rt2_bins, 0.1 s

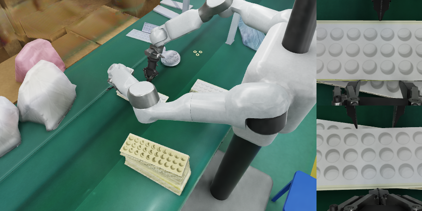R 603 -103 50, -1 39 -92, 100 2 0, 0. L 601 10 52, 1 -39 -92, -100 -4 1, 63. Camera 32 686 1031, 34 -55 -76, -85 -53 0

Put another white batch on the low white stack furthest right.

0 128 128 128 128 129 128 255 128 128 128 127 127 128 77
